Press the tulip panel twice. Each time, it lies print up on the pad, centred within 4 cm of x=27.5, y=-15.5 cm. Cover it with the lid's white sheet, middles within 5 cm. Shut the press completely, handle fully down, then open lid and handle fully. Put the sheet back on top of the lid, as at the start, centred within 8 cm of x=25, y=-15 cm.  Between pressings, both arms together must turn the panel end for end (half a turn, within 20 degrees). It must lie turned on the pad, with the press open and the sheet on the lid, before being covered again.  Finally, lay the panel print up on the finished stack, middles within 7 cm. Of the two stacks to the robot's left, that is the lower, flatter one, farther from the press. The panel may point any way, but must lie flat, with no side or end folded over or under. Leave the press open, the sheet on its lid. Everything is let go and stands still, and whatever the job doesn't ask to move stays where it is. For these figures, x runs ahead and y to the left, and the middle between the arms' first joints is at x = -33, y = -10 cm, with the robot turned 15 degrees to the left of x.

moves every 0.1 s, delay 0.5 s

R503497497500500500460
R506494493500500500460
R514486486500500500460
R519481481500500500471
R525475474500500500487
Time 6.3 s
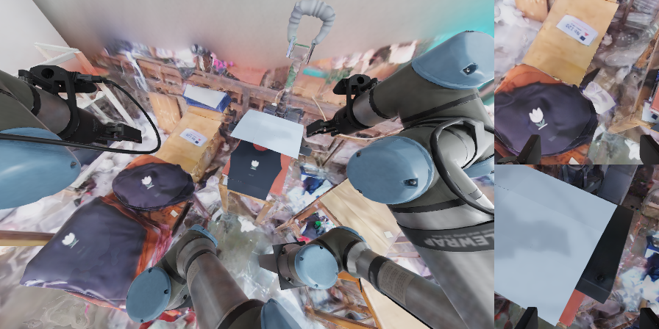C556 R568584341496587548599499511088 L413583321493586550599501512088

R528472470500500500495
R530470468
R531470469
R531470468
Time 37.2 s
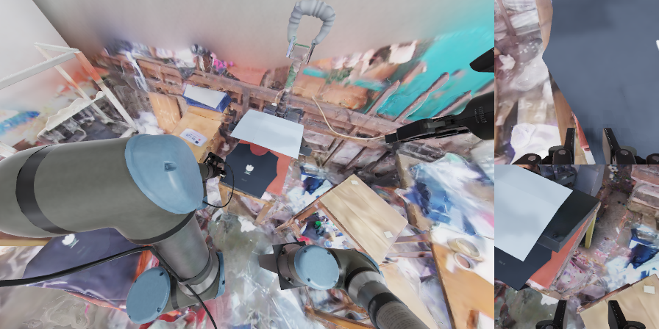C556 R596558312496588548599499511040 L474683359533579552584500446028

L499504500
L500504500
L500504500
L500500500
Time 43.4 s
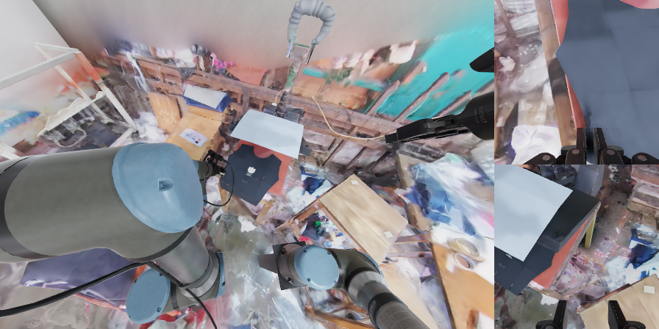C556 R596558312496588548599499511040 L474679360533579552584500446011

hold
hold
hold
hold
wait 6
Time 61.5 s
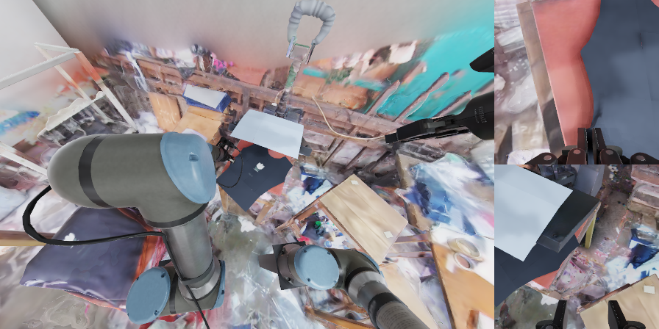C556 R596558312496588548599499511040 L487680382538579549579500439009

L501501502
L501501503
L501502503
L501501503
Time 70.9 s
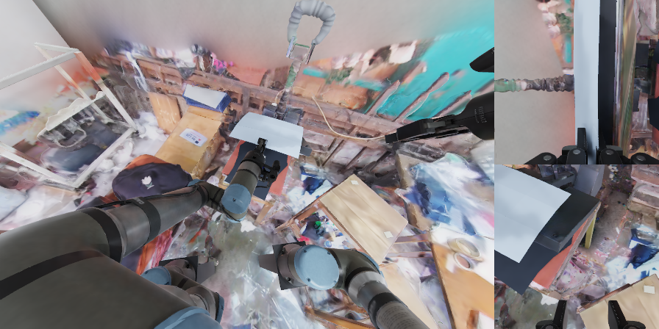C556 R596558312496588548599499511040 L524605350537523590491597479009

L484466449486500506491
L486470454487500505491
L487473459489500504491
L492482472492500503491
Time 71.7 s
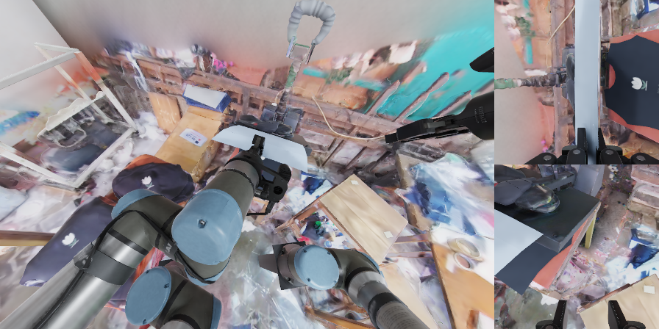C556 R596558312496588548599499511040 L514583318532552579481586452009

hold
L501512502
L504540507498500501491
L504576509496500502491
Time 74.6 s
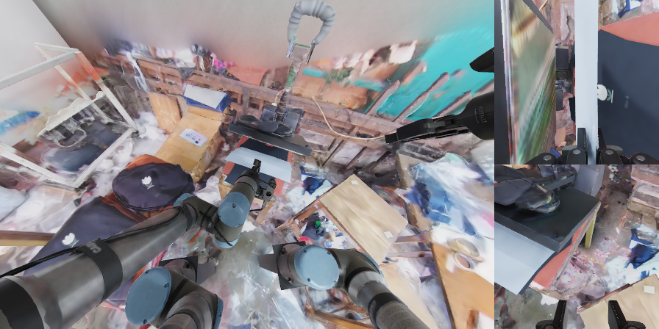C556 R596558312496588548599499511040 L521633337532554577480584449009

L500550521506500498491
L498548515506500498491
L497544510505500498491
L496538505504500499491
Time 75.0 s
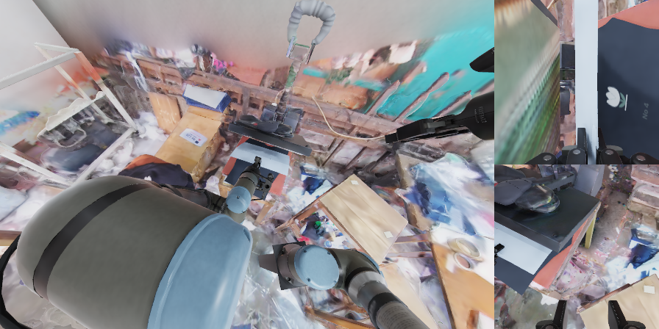C556 R596558312496588548599499511040 L524650355534545582484589458009

L496532501503500499491
L497524500
L498515500502500499491
L499506500
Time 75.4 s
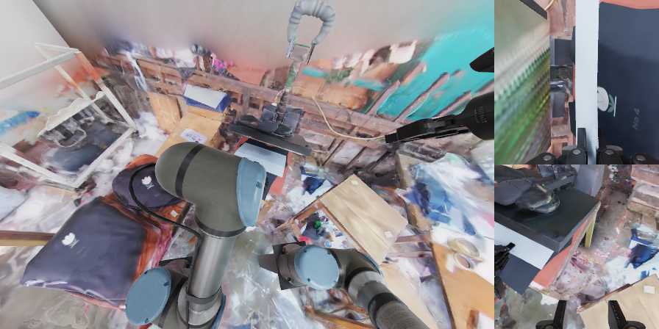C556 R596558312496588548599499511040 L524665361535539585486592464009

hold
hold
hold
hold
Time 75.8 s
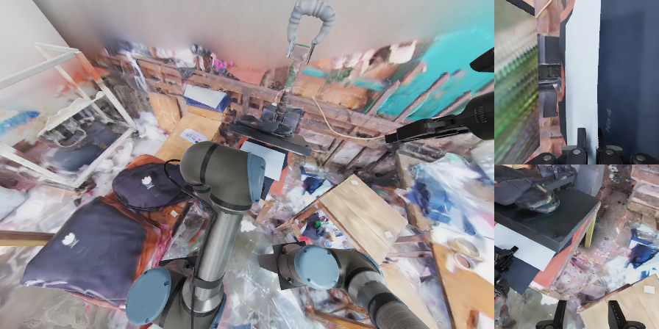C556 R596558312496588548599499511040 L523677361536535587487594467009

L500500500500500500514
L500500500500500500513
L500500500500500500513
L500500500500500500506
hold
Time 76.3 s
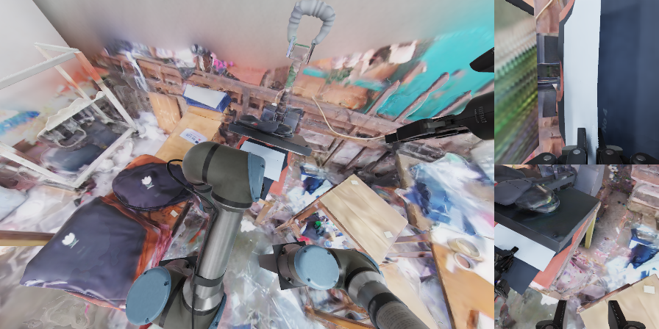C556 R596558312496588548599499511040 L523677361536534587487594468009

hold
hold
L499498497500500500536
L497496494500500500536
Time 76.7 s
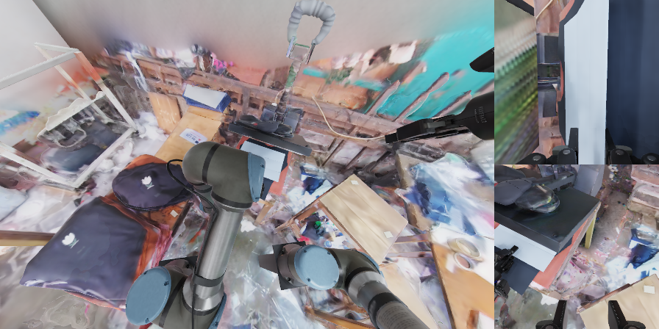C556 R596558312496588548599499511040 L523677361536534587487594468022

L494489486500500500536
L492483480500500500524
L490472472500500501512
L489466469
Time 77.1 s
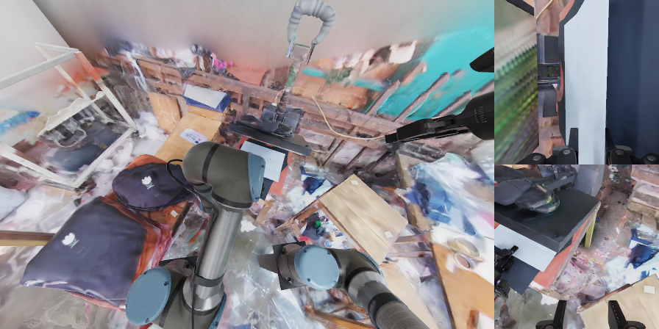C556 R596558312496588548599499511040 L523677361536534587487594468022

L489456467499500501500
L489453466
L491447469498500501500
L493446473
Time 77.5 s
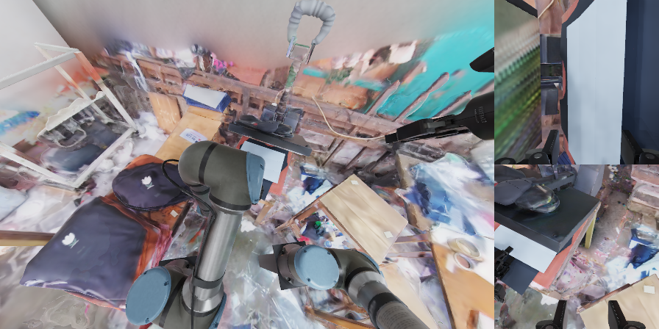C556 R596558312496588548599499511040 L521673355536535587487594468058

L497441482
L498440487
L501437494
L502436497
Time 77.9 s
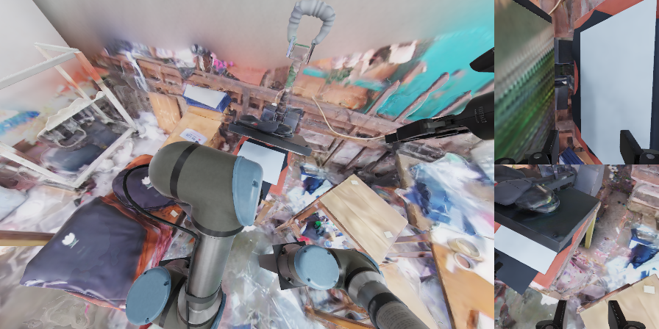C556 R596558312496588548599499511040 L516656342535536586486593466059

L505436504
L506438507
L508439515
L509441520
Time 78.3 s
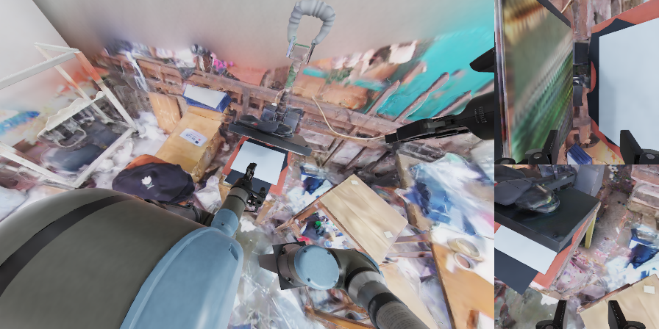C556 R596558312496588548599499511040 L515637337535537586486593466059

L510442525501499499500
L511443526
L512443527502500499500
L512443528
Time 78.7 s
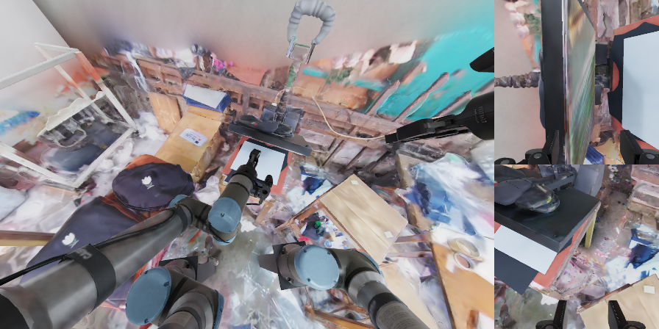C556 R596558312496588548599499511040 L518611339535537586486593466059

L513446530
L514448533501500500500
L516452536
L517453538
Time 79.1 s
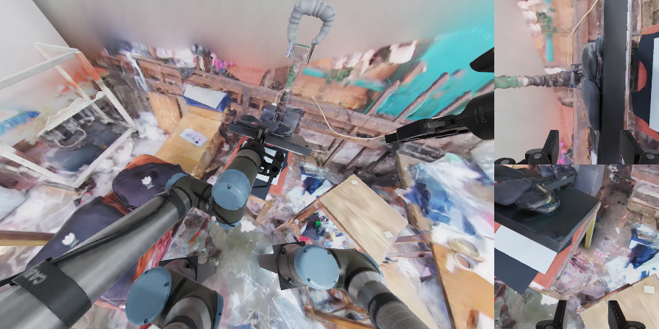C556 R596558312496588548599499511040 L521593348535536586487593466059

L518456540
L519456541
L519456541
L519456541
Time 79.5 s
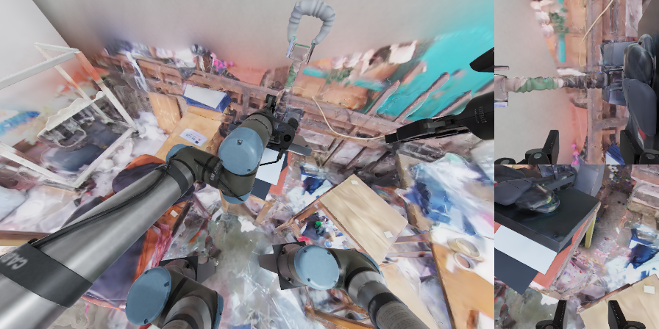C556 R596558312496588548599499511040 L526573359536535587487594468059

L519456541
L519456541
L519456541
L519457541
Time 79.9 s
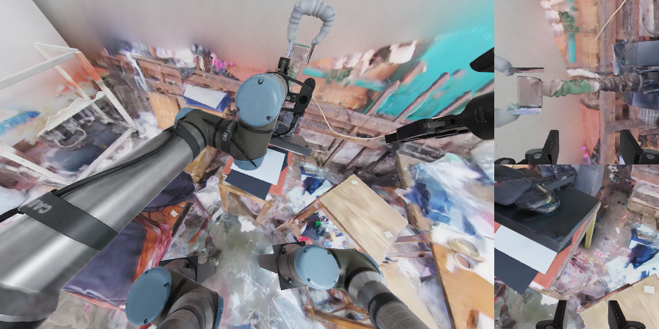C556 R596558312496588548599499511040 L533557374536535587487594468059

L519457541
L519457541
L517462537
L515465533
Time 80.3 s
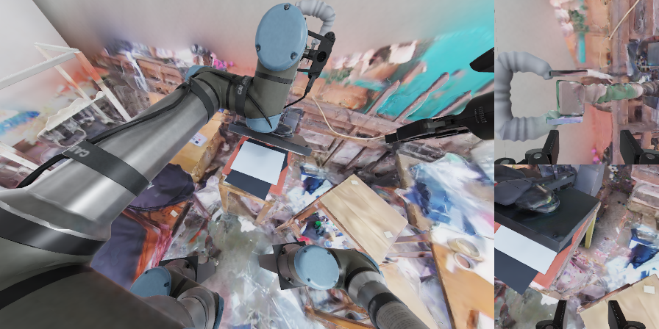C556 R596558312496588548599499511040 L540541389536535587487594468059

L510477523
L507483516
L503493507
L502496503
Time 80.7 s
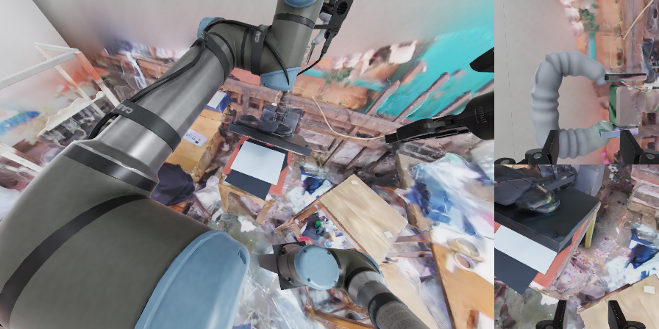C556 R596558312496588548599499511040 L547525404536535587487594468059

hold
hold
hold
hold
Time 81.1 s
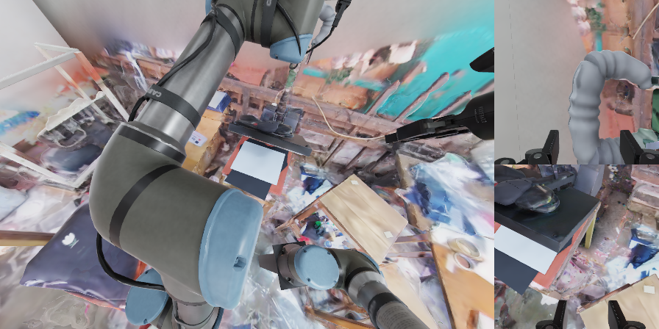C556 R596558312496588548599499511040 L550516413536535587487594468059

R500501500 L502503505
R499501500500501501500 L504505510
R499502500 L506507514
R499502500 L506506514
R500502500 L504505510
R500503500500502501500 L504504509
R500504500500503501500 L504505511
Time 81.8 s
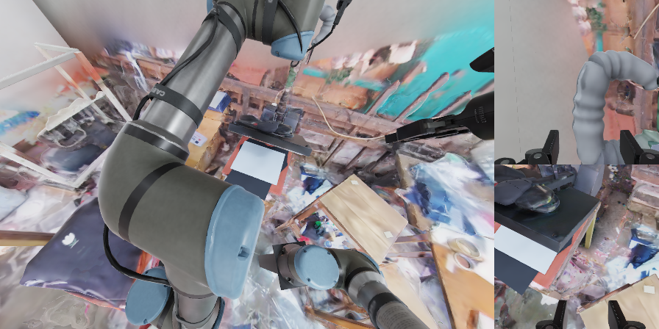C556 R596558312496588548599499511040 L551517414535535587487594468059

R499506500500504501500 L505506514
R499506500499503501500 L506506515
R499507499499504502500 L506506514
R499508499499504502500 L506506515
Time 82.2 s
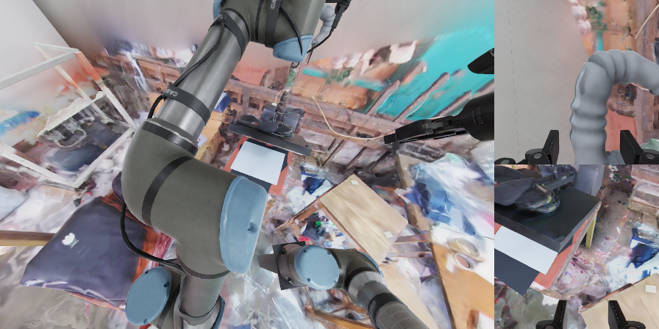C556 R596558312495588548599500510040 L553518418535535587487594468059

R498509499499505502500 L505506514
R498507500499504502500 L504505512
R498509499499505502500 L502509507
R498512499499507503500 L500512502
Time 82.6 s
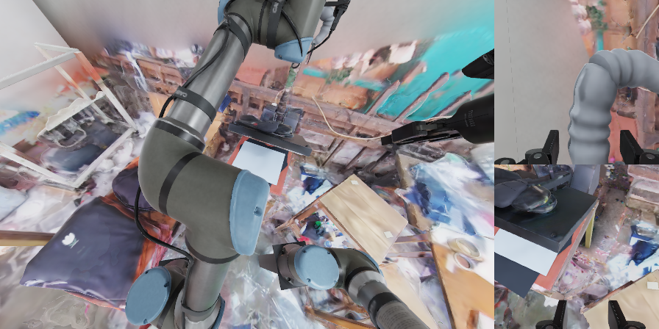C556 R595560312496588548600501506040 L555520423535535587487594468059

R498512499499507503500 L497511495498500501500
R499510499499506503500 L495504488496500502500
R499508499499504502500 L493503485494500502500
R499508500499504502500 L493503484494500502500
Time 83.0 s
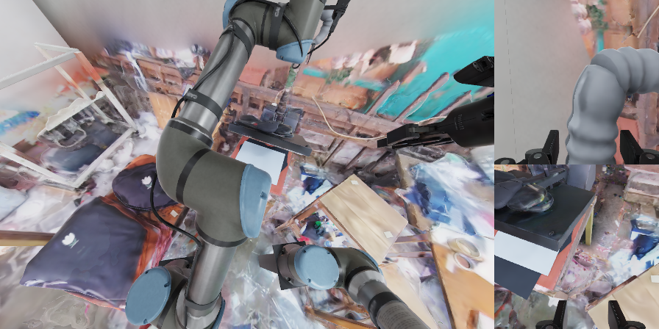C556 R595563311496588547600504500040 L557522428535535587487594468059

R499507500500504502500 L493503484494500502500
R499508499500505502500 L493503484494500503500
R498508499499505502500 L493503485494500503500
R498507500499504501500 L494503486495500502500
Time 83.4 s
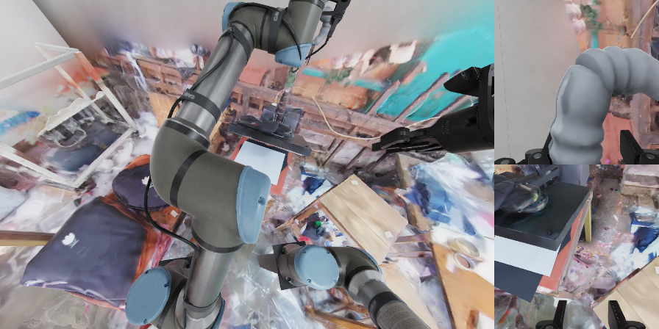C556 R594567311497589546599508491040 L555526425535539585485592464059

R499507500499504502500 L494503486495500502500
R499508499499504502500 L494504485495500502500
R499509499499505502500 L493504484494500503500
R499508499499504501500 L494504486495500502500
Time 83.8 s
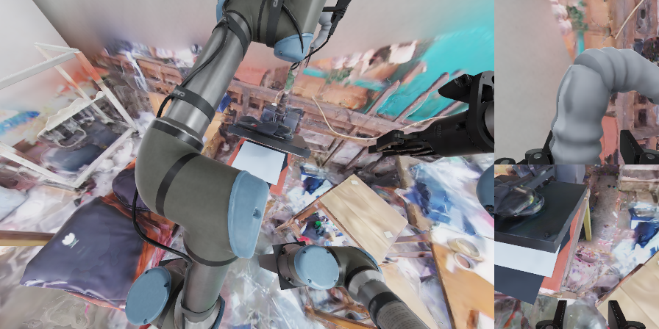C556 R594570311497589546599510486040 L553527420534545582483589458059

R499508499500504502500 L494504486495500502500
R499507499500504502500 L494504486495500502500
R498508499499505502500 L494505485494500502500
R499507500499504502500 L495504487495500502500
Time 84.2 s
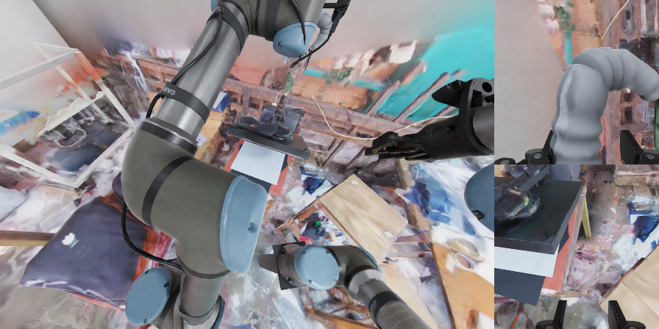C556 R593573311498590544597512480040 L551529414532552579480585451059

R499508500499504502500 L495504487495500502500
R499508499499504502500 L494505486495500502500
R498509499499505502500 L494506484495500502500
R499507499499504502500 L495504487496500502500
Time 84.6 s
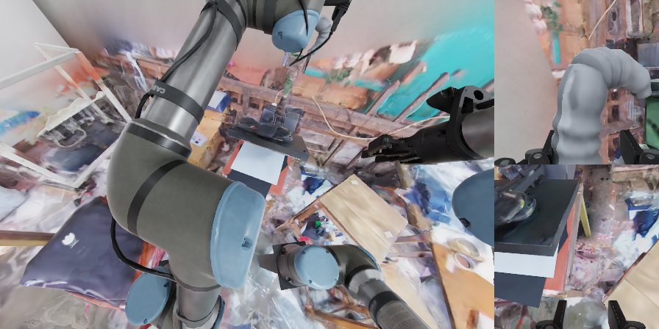C556 R593575310498590544596514475040 L549530410531558576478582447059

R499508500500504502500 L495505488496500502500
R499508499499505502500 L495505487496500502500
R498510499499505502500 L494506485495500502500
R499506499499504502500 L495505488496500501500
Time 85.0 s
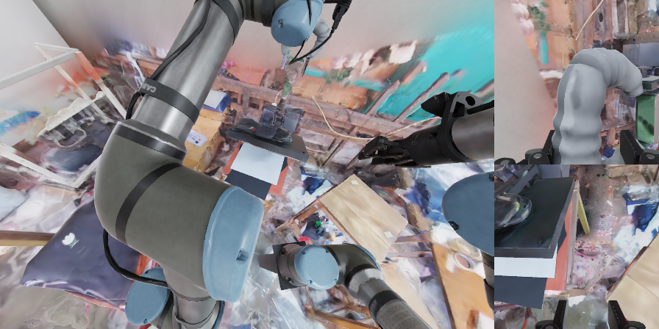C556 R593578310498590543594516470040 L547532405529563572476578441059

R499507500500504502500 L495505488496500501500
R499507500499505502500 L495505487496500501500
R498510499499505502500 L494506485495500502500
R499507499499503501500 L495505489497500502500
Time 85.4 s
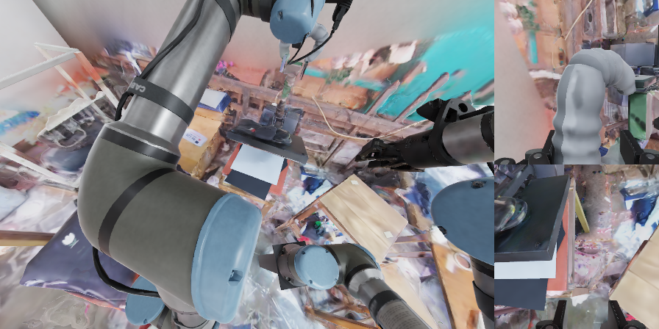C556 R592581310498591542592519464040 L545533401527567569475574438059

R499507499500503501500 L495506489
R499506500500504502500 L495506488499500501500
R498508499499505502500 L494508486
R499508499499504502500 L494507486498500500500
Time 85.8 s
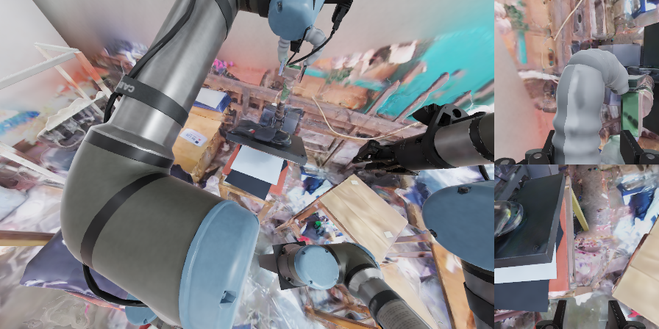C556 R592584310498591541588521458040 L543536396526572564473569433059

R499505499 L496505490
R500505500500503501500 L496505491
R499505500499504502500 L495506490499500501500
R499508500499505502500 L494509486
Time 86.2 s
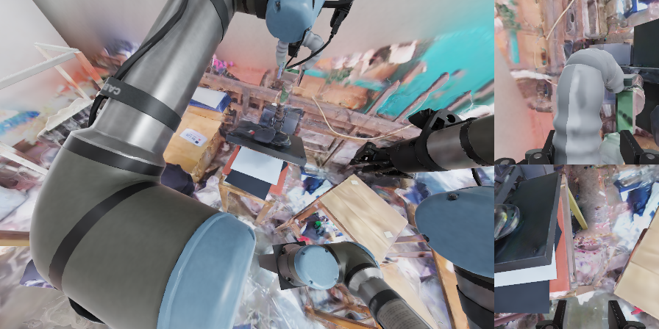C556 R591586309498591541586522454040 L542538392525573563472568432059

R498508499499504502500 L494509487498500501500
R499508499499504502500 L495509487
R499507499499504502500 L495509487
R499508500499504502500 L494510487
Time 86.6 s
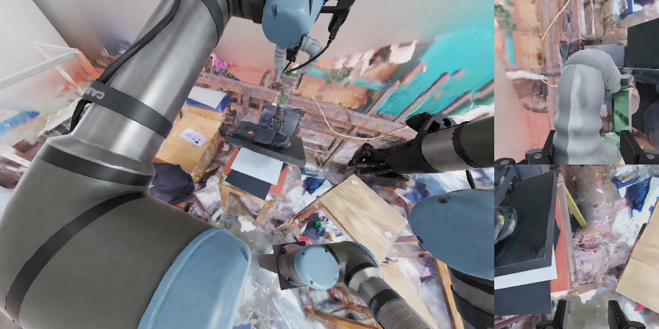C556 R591588309499591541584523451040 L540540389525574562472567431059

R498508500500504502500 L494510487499501500500
R499508500500504502500 L495510488500501500500
R498508499500505502500 L495510488501500500500
R498508499499505502500 L495510488503500499500
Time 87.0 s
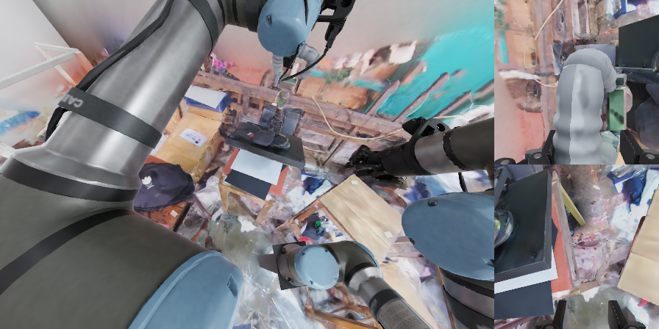C556 R591590309498592539580525446040 L538543384524576561472565430059

R499507499499504501500 L495509488503500499500
R499507500499504502500 L495509488503500499500
R499508500499504502500 L495510488503500499500
R498508499499505502500 L494510488503500499500
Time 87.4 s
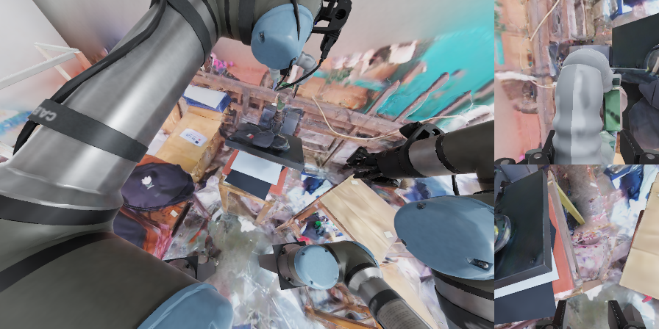C556 R590593309498592539577526442040 L536547380525576560471565430059

R499508499499504502500 L495509489
R499508499499504502500 L495509489502500499500
R499508499499504502500 L495510489503500498500
R499508499499505502500 L495511488503500498500
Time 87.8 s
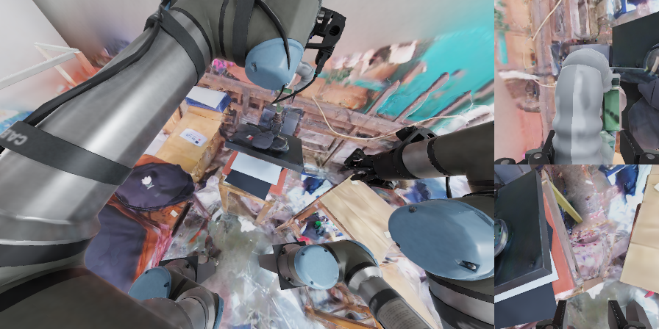C556 R590596309498592538573527437040 L535550376525573563472568432059

R499507500500504501500 L495510489503500499500
R499508500500504502500 L495511490503500499500
R498508500500504502500 L495511489503500499500
R499508499499505502500 L495512489503500499500
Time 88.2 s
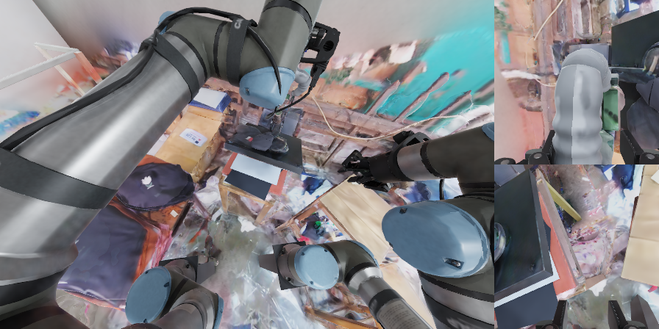C556 R589599308498593537568528433040 L533554372526571565473570434059

R499507499499504502500 L496511490
R499507499499504502500 L496511490503500499500
R498508499499504502500 L496511490503500498500
R498508499499505502500 L495512489503500498500
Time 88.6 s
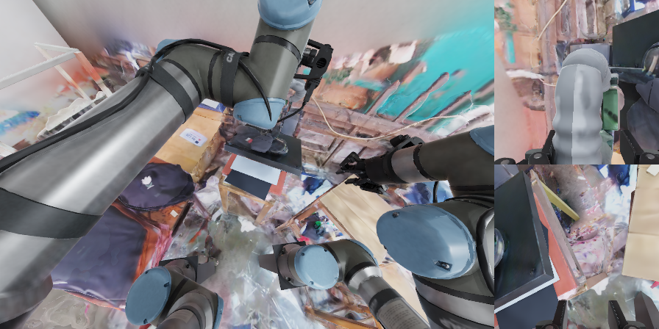C556 R589601308498593537564530429040 L531558368527568568474573437059

R499508500499504502500 L496511490
R499508500499504502500 L495512491502500499500
R499508499499504502500 L496512491503500499500
R499508499499505502500 L495513490504500499500
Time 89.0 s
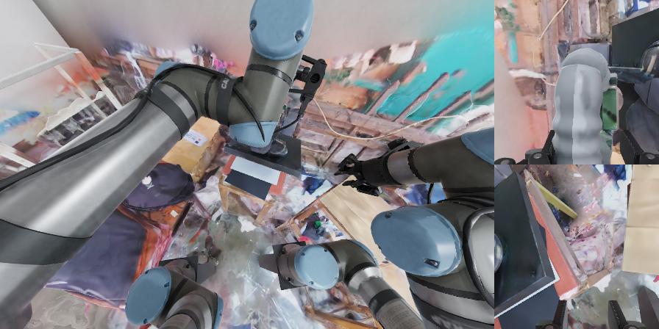C556 R588604308497593536559530425040 L530562365528565570475576440059

R499507499500505501500 L496512491503500499500
R499508500500505501500 L496512491503500499500
R498508500500504502500 L496512491
R499508500499504502500 L496513490503501499500
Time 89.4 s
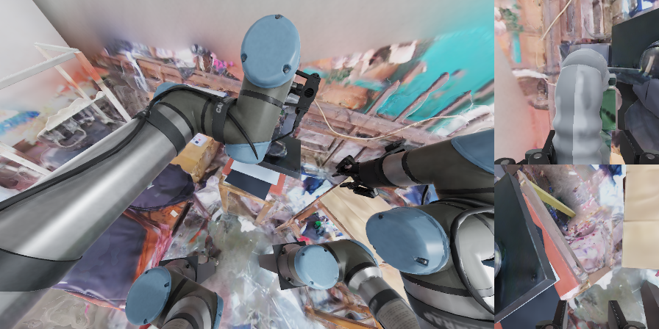C556 R588607308497594535554531422040 L528567361529563572477578442059

R499507499499504502500 L496513491
R499508499499504502500 L496513492503500498500
R499508499499504502500 L496513492503500499500
R498508499499505502500 L496513492503500498500
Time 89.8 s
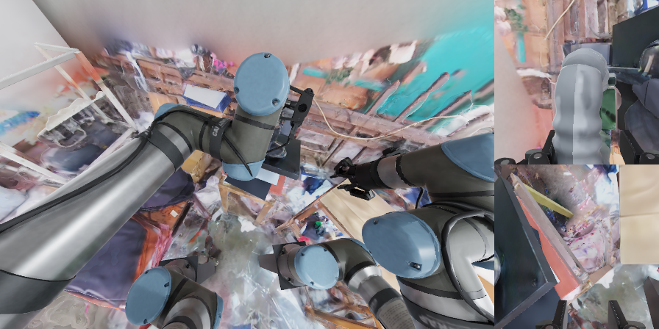C556 R587609307497594535549531419040 L527571358530559575478580445059

R499508499499505502500 L496513492503500499500
R499508499499504502500 L496513492503500498500
R499508500499504502500 L496514492504500499500
R498508500499504502500 L496514492504500499500
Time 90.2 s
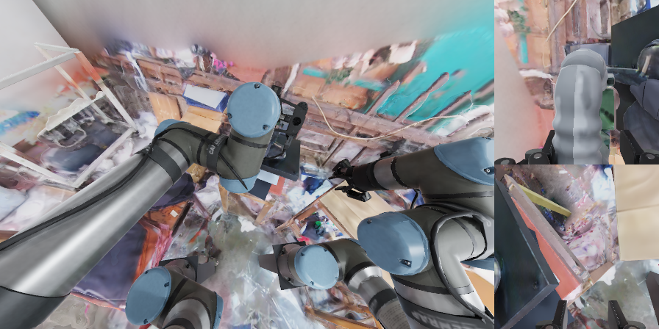C556 R587612307496594534544532416040 L526576355531556576479583448059

R498508500500504502500 L497513493503500499500
R499508499500504502500 L497513493503500499500
R499508499499505502500 L497513493503500498500
R499508499499505502500 L496515493504500498500
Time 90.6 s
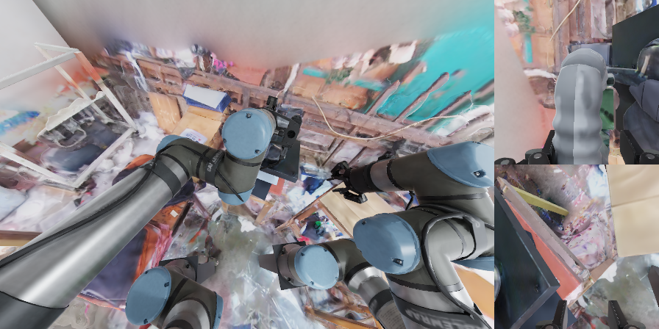C556 R587615307496594533538532413040 L524581352532553579480585451059

R498507499499504502500 L497514494504500498500
R498508500499504502500 L497514494504500499500
R498508500499504502500 L497515494503500499500
R499508500499505502500 L497515493503500499500
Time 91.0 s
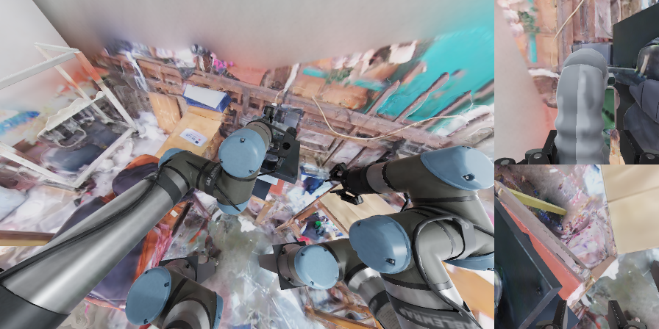C556 R586618307495594532533532411040 L523586350533549581481587455059

R499507499499504502500 L497515494503500499500
R498507499499504502500 L497515495503500499500
R498508499500504502500 L497515495504500499500
R498509499500505502500 L497516495504500498500
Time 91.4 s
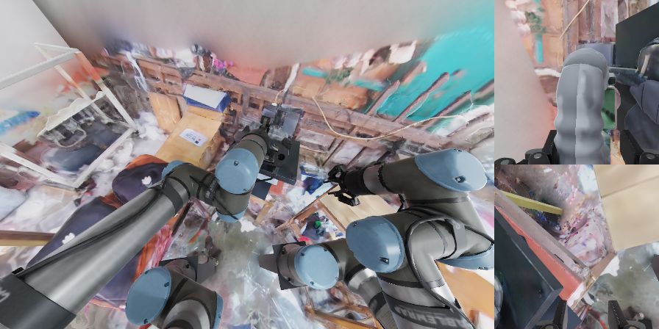C556 R586620306495595531526532409040 L522590348534544583484590459059

R499508499500504502500 L498515495503500498500
R499508500499504502500 L498515495503500498500
R499507500499504502500 L498515495503500499500
R499508499499505502500 L497516495504500499500
